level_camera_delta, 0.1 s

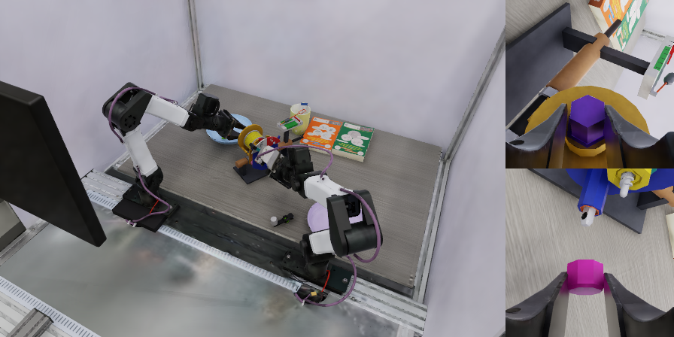R 98 877 904, -40 51 76, 52 -56 64, 26. L -33 869 1119, 73 51 46, 42 -86 28, 24. Camera 1006, 0 69 73, 100 0 0

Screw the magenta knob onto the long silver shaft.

R499467518527509523474 L502501494499503500476
